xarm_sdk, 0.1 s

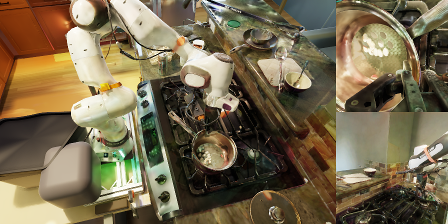R 396 -134 357, -9 -26 -96, -2 96 -26, 12. Camera 144 -530 1105, 12 58 -80, 98 -20 0
arm.set_servo_cartesian([396.3, -134.3, 356.6, -164.7, -5.3, 179.8])
arm.set_gripper_position(121)

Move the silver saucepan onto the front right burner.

arm.set_servo_cartesian([393.4, -138.4, 338.3, -164.5, -4.8, 179.3])
arm.set_gripper_position(0)
